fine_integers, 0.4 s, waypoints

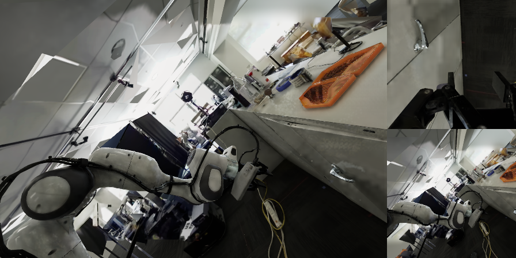R 597 -39 -73, 39 -5 -92, -66 68 -32, 54. Camera 230 -533 344, 54 84 -8, 52 -40 -76
59654,-3916,-7257,-10901,25524,-2851,5365

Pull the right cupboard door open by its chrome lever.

71924,-11661,-18734,-12825,23591,-3954,4687
